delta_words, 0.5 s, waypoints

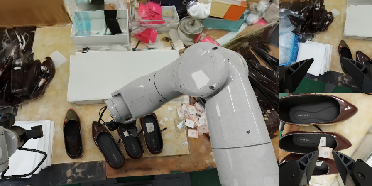R -42 832 223, 0 100 0, -48 0 88, 38. L -403 684 154, -24 90 36, 95 15 26, 89. Camera 915, 0 91 41, 100 0 0

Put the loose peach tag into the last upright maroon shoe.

R left 93 up 2 near 55 ccw 5 close 4 L right 0 open 1
